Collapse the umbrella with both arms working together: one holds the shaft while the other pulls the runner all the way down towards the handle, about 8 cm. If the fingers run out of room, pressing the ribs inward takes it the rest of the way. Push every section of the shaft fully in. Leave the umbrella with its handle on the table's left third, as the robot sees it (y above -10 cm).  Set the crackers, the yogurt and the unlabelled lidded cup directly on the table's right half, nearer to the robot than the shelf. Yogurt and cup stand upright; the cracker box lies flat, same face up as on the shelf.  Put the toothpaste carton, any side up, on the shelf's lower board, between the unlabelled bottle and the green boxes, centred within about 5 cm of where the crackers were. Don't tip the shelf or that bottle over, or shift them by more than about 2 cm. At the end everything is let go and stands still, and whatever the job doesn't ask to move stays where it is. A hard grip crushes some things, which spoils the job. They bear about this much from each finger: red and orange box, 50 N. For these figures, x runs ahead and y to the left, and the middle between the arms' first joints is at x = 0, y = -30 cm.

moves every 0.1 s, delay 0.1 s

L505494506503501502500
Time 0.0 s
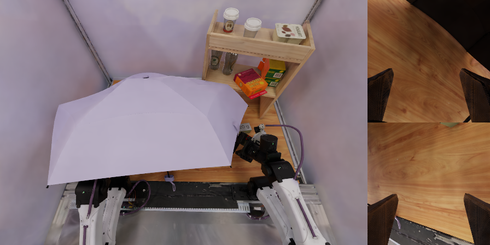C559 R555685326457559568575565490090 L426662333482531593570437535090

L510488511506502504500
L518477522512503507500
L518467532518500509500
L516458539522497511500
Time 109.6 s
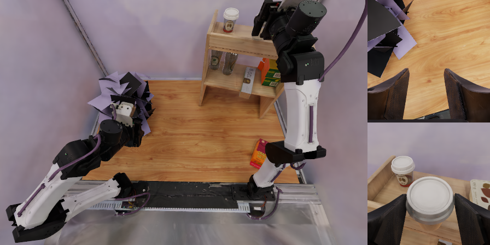C559 R567574394497491600600498502064 L453644331522551583597499475047

R501509463496504501490
R503514470500506502490
R504522481502508502490
R503525492503508503490
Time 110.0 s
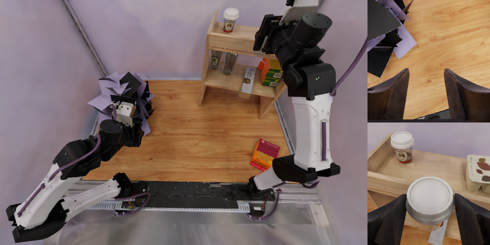C559 R567581382500502600600497500064 L453644331522551583597499475047

R502520498507509503490
R503516499510510504490
R503514498510509504490
R504512496511510505490
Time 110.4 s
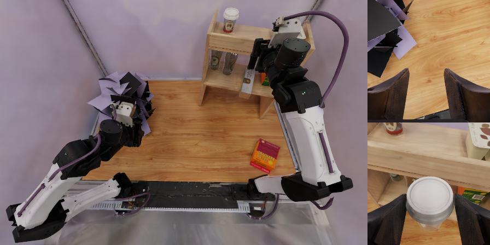C559 R568597378506509599600494494064 L453644331522551583597499475047

R505511496512511506490
R504518495511511505490
R504522495510511505490
R505523496510511505490
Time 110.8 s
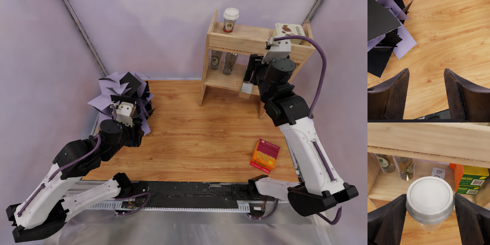C559 R569608375514509599599493487064 L453644331522551583597499475047

R505522496510511506490
R505522495510511506490
R505524494510511506490
R504519495510510506490
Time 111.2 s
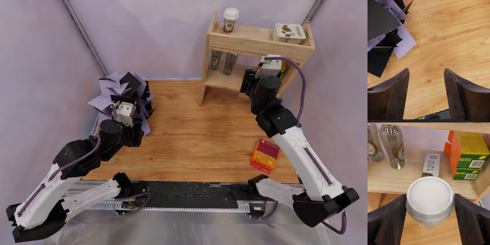C559 R570622372522510597597492479064 L453644331522551583597499475047

R504521495509511505490
R504522495509511506490
R503527494508511505490
R504531494508511505490
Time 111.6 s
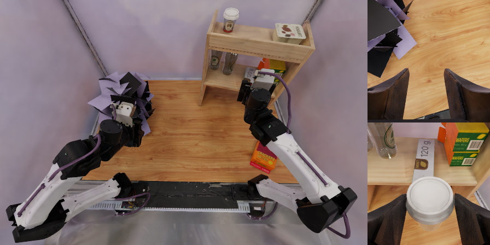C559 R571631370529510595596492472064 L453644331522551583597499475047

R505531494509511506490
R505531493509511506490
R505531493509510506490
R504530493510510506490
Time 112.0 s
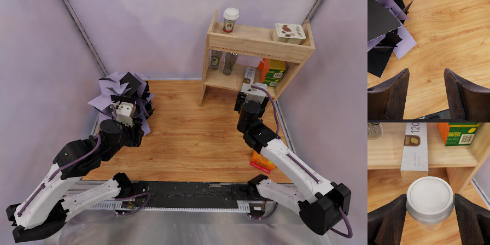C559 R573646367536512592593490465064 L453644331522551583597499475047

R504528494510509506490
R504529494510509506490
R504530494509509506490
R503535494509509505490
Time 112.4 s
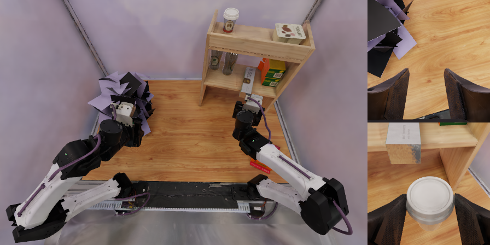C559 R574660364543511590590491458064 L453644331522551583597499475047

R501527497508507505490
R502527497508507505490
R502527496509507506490
R503536494508507505490
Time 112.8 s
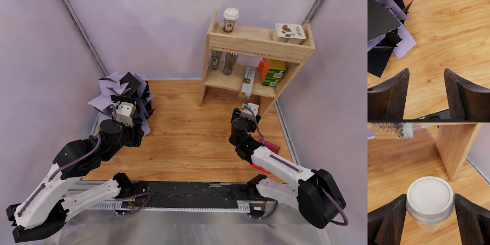C559 R575671362548510587588491453064 L453644331522551583597499475047

R502529495507506504490
R502523495508506505490
R502516496510506506490
R502519495509506506490
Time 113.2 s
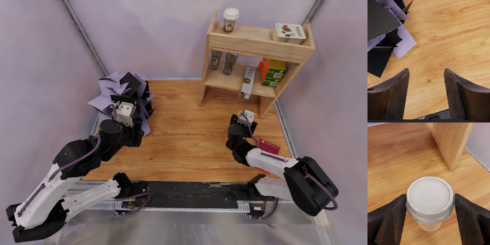C559 R576682361551510585586490450064 L453644331522551583597499475047

R503520494508505504490
R502513495508504505490
R501509496508504505490
R501505496508504505490
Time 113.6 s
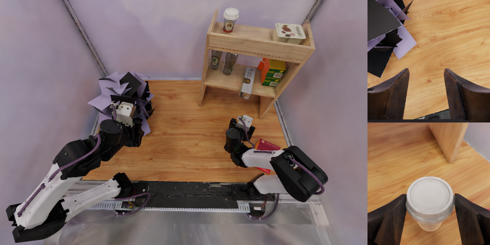C559 R577689360553510584585491447064 L453644331522551583597499475047

R501506496507504504490
R502508495506503503490
R502508495506503503490
R502508494505503503490
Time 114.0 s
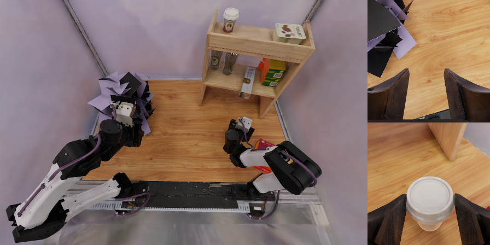C559 R577691360555508583584493446064 L453644331522551583597499475047

R502505495505503503490
R501501495505503503490
R501500495505502503490
R502500495504502502490
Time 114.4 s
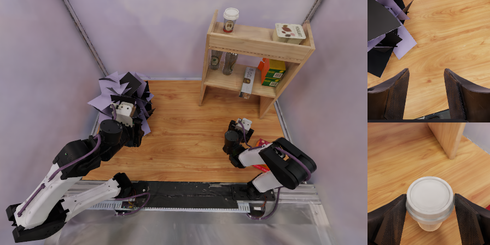C559 R577693360555508583583494445064 L453644331522551583597499475047

R502501495504502502490
R502501495503502502490
R501501496503502502490
R500498498503501502490
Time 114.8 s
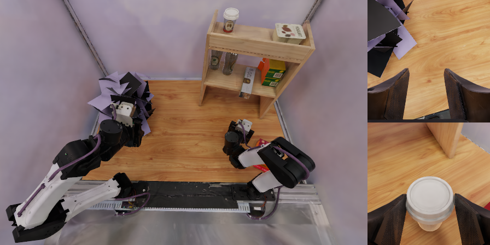C559 R577694359556507583583495444064 L453644331522551583597499475047

hold
hold
hold
hold
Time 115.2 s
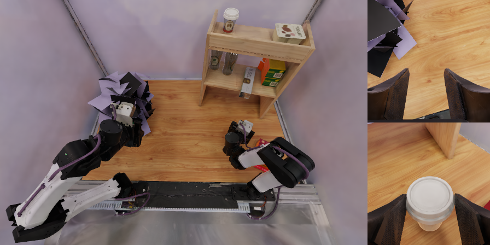C559 R577693359557506582582498443064 L453644331522551583597499475047

hold
hold
R500506500
R500511500500500499490
R500514500501500498490
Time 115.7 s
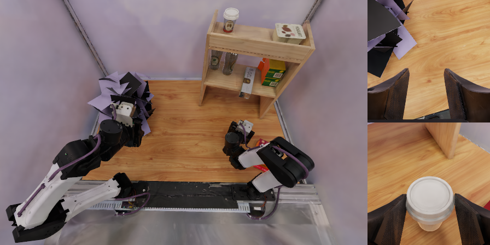C559 R577694359557506582582498443064 L453644331522551583597499475047

R500512501
R499505501504499500518
R499506500501498499518
R498500499499497498519
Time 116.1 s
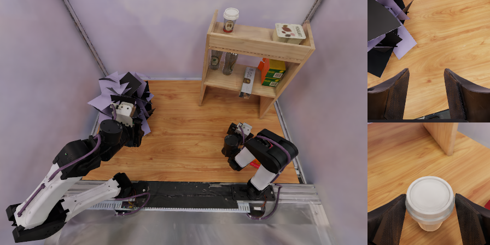C559 R578698358559504581581500441073 L453644331522551583597499475047

R495488501500497499505
R493472498
R492461495
R492453492496499499500
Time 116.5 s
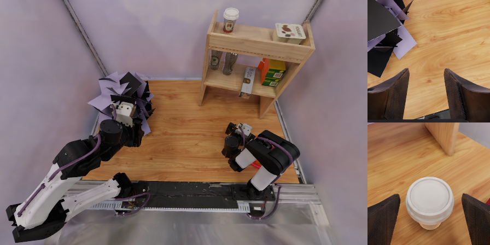C559 R577694358557503582582502443085 L453644331522551583597499475047

R494453491491500499500
R494448494486499497500
R496447493482498495500
R497444498479494489500
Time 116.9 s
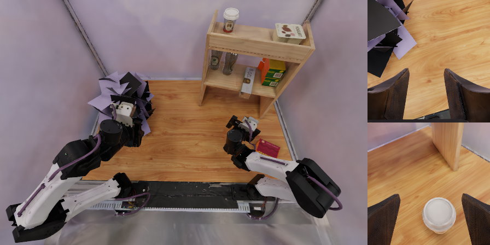C559 R573675357555503583583509444085 L453644331522551583597499475047

R497437503479489484500
R496434508481485481500
R497440512482482478500
R497441515482481476500
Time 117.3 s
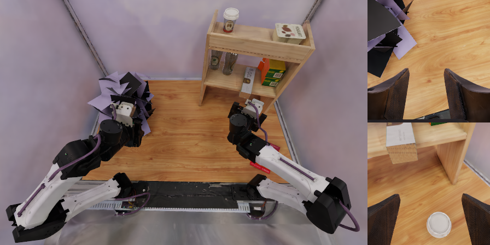C559 R571653359549508587587497451085 L453644331522551583597499475047

R495435518485480477500
R493431520486480478500
R493433521487480477500
R496435522488481476500
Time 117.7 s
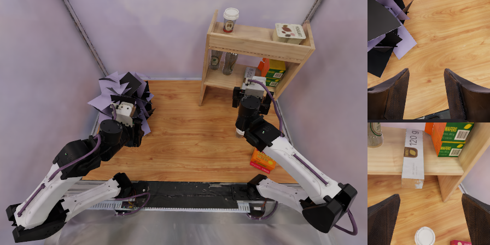C559 R570632365537510592591478465085 L453644331522551583597499475047

R498436523489483476500
R501435524491485476500
R503434526493487476500
R507436527494490475500
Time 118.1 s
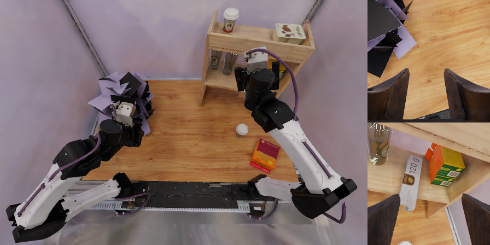C559 R570611373528510596589459478085 L453644331522551583597499475047

R511436528496492475500
R512437528497493475500
R514438526498494475500
R511449520499494479505
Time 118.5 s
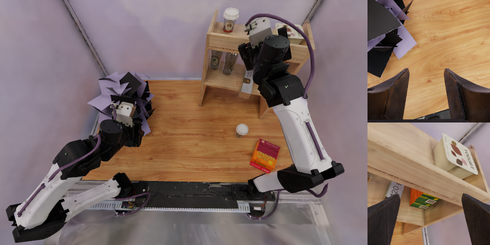C559 R573591384525506597580442483085 L453644331522551583597499475047

R509460514498495482505
R506478505497496487500
R504487499498497491500
R503495495498497494500
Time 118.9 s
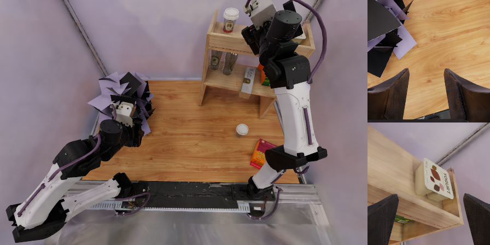C559 R575580390524503597571431484089 L453644331522551583597499475047

R504493494500497496500
R504492494500498498500
R504492494
R504492494
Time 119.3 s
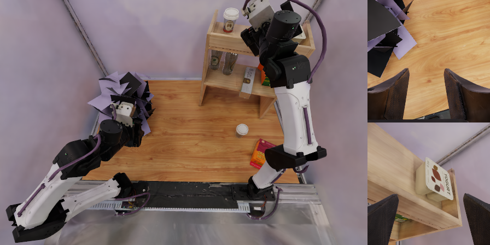C559 R575581390522505597569429488089 L453644331522551583597499475047

R502491496
R501493497
R501494497
R501497499
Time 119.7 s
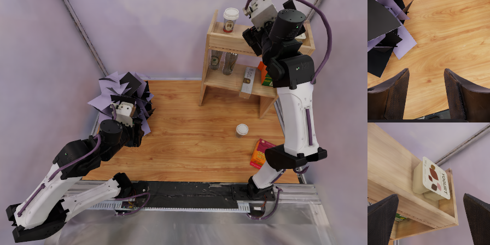C559 R576580389522504598569428488089 L453644331522551583597499475047

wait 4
R501499504501501497500
R502497507500503493500
R505494513500505487500
R507493519500508482500
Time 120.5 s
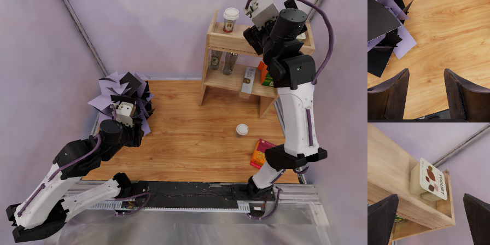C559 R576579389522503598567427487089 L453644331522551583597499475047

R509492524500510479500
R511490525500512477500
R512486524501513476500
R513483521502513475500
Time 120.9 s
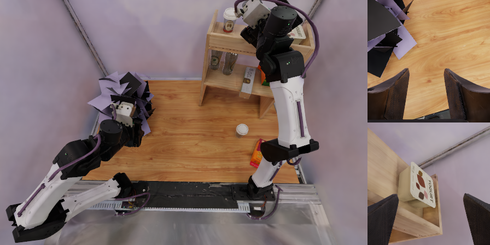C559 R578578396528500596550415485089 L453644331522551583597499475047

R514483521502513475500
R515482523503513475500
R515486531507512479500
R515490538510510483500
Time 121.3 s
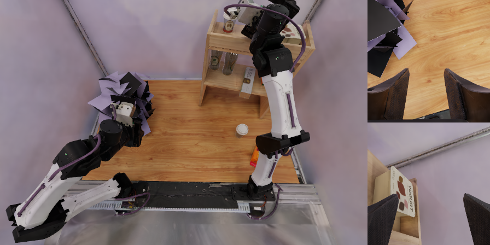C559 R581575402536493593529406482089 L453644331522551583597499475047

R510493530510507489500
R508500532509504492500
R506503532509502494500
R504502525508501497500
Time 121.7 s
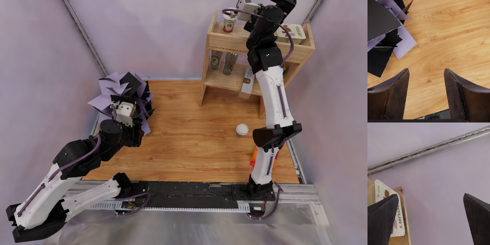C559 R586574413542480589513405473089 L453644331522551583597499475047

R504510524505500499500
R501512519503499501500
R501508513503499501500
R501513511500499504500
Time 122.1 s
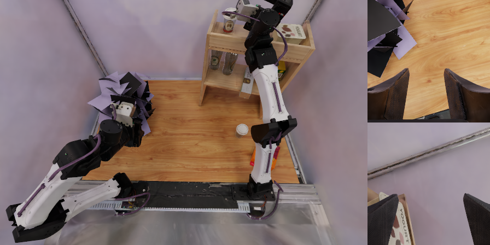C559 R588577419543476587511405469089 L453644331522551583597499475047

R500520513497498505500
R499524513495498507500
R499524512495498507500
R499523510495498507500
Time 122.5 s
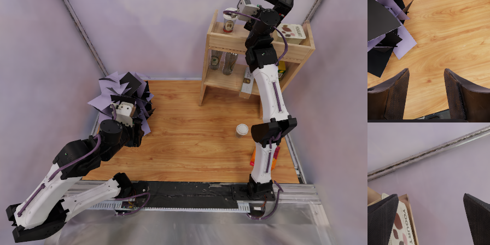C559 R588579420543478588514406470089 L453644331522551583597499475047

R500521508495498506500
R500521507495499506500
R501520507495499506500
R500517506496499505500
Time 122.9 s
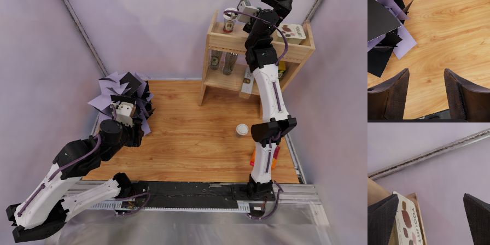C559 R589582421543482588518405473089 L453644331522551583597499475047

R500513505498499504500
R500509505499499503500
R499508504
R499508504
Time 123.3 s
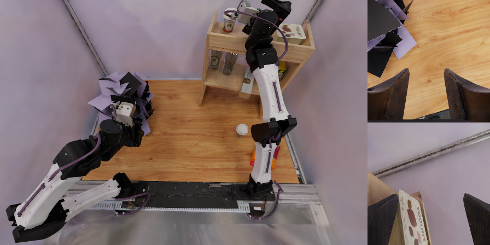C559 R589584421543485589520405475089 L453644331522551583597499475047

R498508504
R498508504
R499506503
R499504502
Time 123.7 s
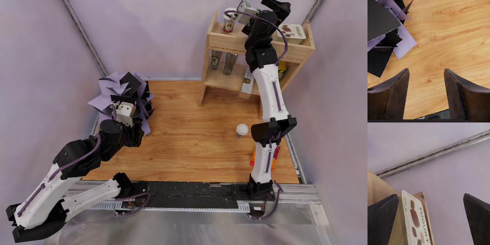C559 R589585422543486589522406475089 L453644331522551583597499475047

hold
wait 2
R505501498500504500500
R509501496501508500500
R515501494502512500500
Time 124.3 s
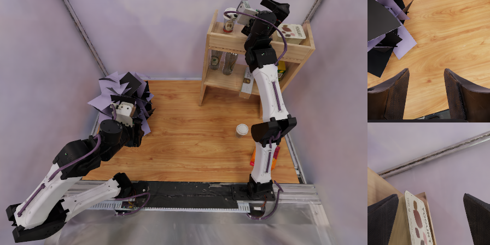C559 R589586422543487589522406475089 L453644331522551583597499475047

R519501492503515500500
R520501493503514501500
R520503495502512501500
R519504497501510501500
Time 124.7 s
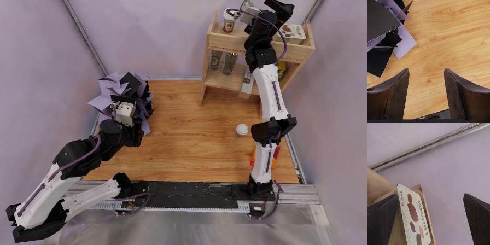C559 R592586420551486585521406472089 L453644331522551583597499475047

R518501496502509501500
R516498495503508501500
R515497495503507501500
R512494496505506500495
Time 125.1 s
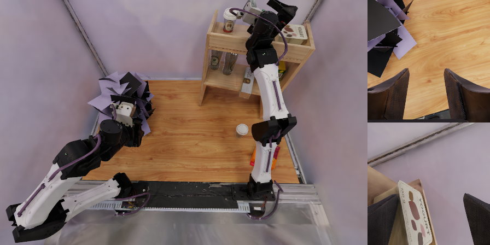C559 R595587419555486582520407471089 L453644331522551583597499475047

R509491497506505500495
R507489498507504499489
R506487498508503499492
R507484497510502500483
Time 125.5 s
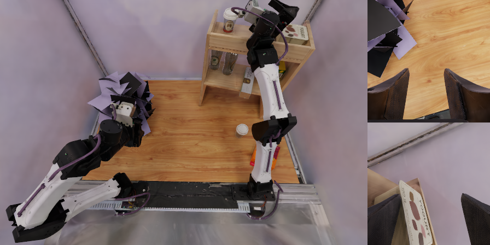C559 R597586419557484581520408468080 L453644331522551583597499475047

R508483496511502501488
R508486497509502501491
R508489497507503500500
R508491497506503500500
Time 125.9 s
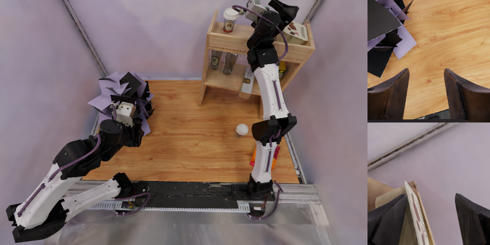C559 R597584419557480580521409463066 L453644331522551583597499475047

R508491497505503500500
R507491496505503500500
R507492496504503500500
R506492496504502500500
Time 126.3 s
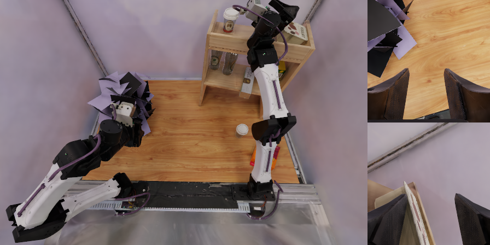C559 R597584420557479580521410462066 L453644331522551583597499475047

R506493495503502500500
R505494495
R504496496
R503498497
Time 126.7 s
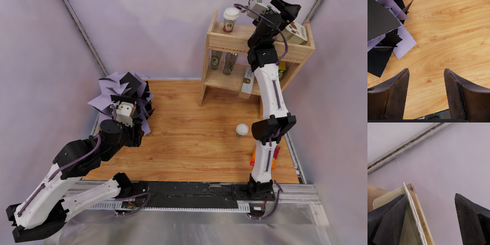C559 R598582420557476578521412458066 L453644331522551583597499475047

R502499498
R501502499
R501502499
R500503500
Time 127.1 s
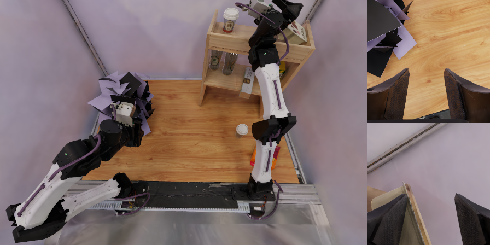C559 R599581419558475578521412457066 L453644331522551583597499475047

R500503500
R500503500
R500503500
R500503500
R500503500
R500503500
R503501500501499502491
R505499500504497505491
R508495499507494507484
R511492499510492510489
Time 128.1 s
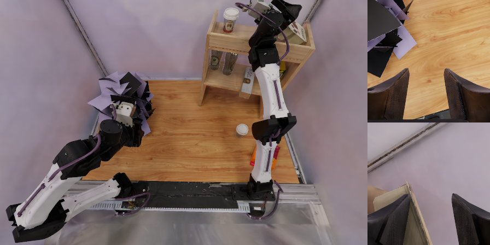C559 R599581419558476578522412457056 L453644331522551583597499475047

R514490498510490510491
R515488495509490510500
R517488493508490510500
R517488491507491511500
